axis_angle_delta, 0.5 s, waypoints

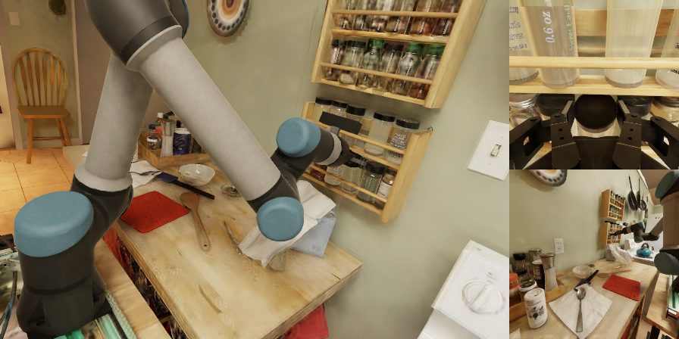R 630 -216 311, 96 0 -30, 0 -100 1, 48. Camera -90 -532 534, 69 62 -38, 71 -68 17

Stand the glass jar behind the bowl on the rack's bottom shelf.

position: 0.4 0.0 0.1; rotation: 0.11 0.99 0.01 3.0; gripper: 6.3
